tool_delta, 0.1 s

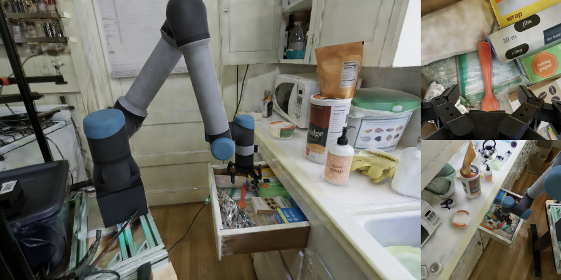R 127 514 757, 1 100 1, 94 -1 -33, 85. Camera 384, -1 37 93, 100 4 0

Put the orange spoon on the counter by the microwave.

R505494498502499488501
